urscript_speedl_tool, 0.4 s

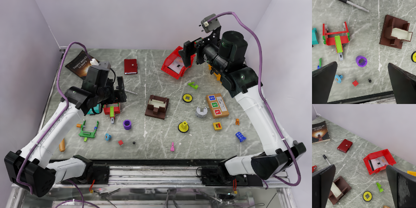R 147 534 575, -50 15 85, 85 -12 52, 91. L -152 735 479, 20 70 68, 97 -25 -3, 91. Camera 953, 3 85 52, 100 -3 0

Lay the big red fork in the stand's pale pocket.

speedl(in_tool([0.000, 0.000, 0.000, 0.00, 0.00, 0.00]), a=5) # right
rq_move(0) # right
speedl(in_tool([-0.044, -0.064, 0.106, 0.34, -0.27, 0.02]), a=5) # left
rq_move(1) # left
